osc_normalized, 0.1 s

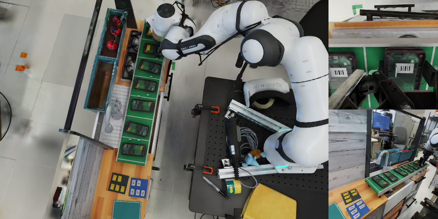R 600 -403 79, 9 -1 -100, -3 100 -1, 59. Camera 455 201 1291, 5 -24 -97, -98 -19 0

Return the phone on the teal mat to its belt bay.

[0.000, -0.004, 0.001, 0.003, 0.000, 0.008, 0.58]
